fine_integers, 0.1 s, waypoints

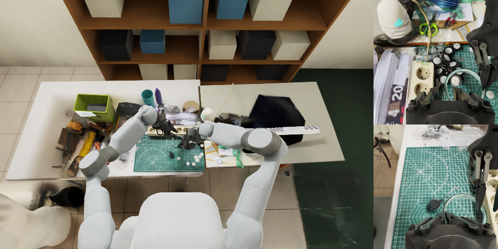R 495 -14 85, 0 52 -85, 100 0 0, 6. L 576 -4 99, 0 -53 -85, -100 0 0, 31. Camera 59 -45 1292, 44 -2 -90, -1 -100 1
49537,-1378,8544,-19064,-19119,-5395,570,57602,-448,9902,19000,-19037,5479,3098

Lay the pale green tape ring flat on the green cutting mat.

49568,-1453,8499,-19136,-19213,-5402,0,57484,-1014,8910,18942,-18927,5585,2999
